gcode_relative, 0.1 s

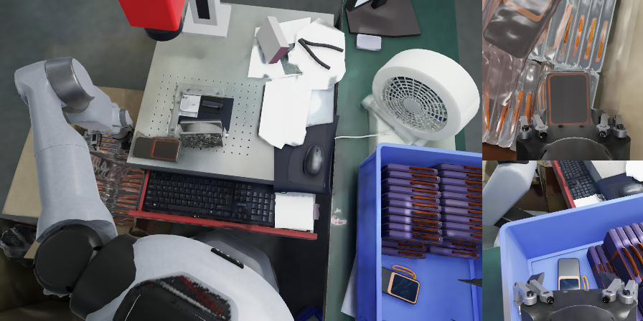R 263 -489 189, -6 57 -82, 99 11 0, 87. L 297 567 -243, 1 10 -100, 83 55 6, 68. Camera 128 -16 937, 26 13 -96, 46 -89 0

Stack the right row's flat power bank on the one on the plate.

T1 G91 G1 X0.0 Y0.0 Z0.0 A0.0 B0.0 C0.0 S87.1
T2 G91 G1 X0.1 Y0.1 Z8.0 A0.1 B0.0 C0.1 S26.6
